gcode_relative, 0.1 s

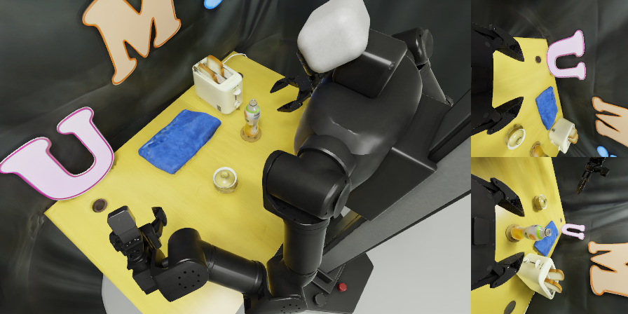R 316 -218 177, 58 69 -43, 76 -65 0, 92. L 370 434 233, 74 -32 -59, -39 -92 2, 92. Camera -25 477 1010, 31 -41 -86, -80 -60 0

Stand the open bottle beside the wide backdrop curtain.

T1 G91 G1 X0.9 Y1.3 Z-0.6
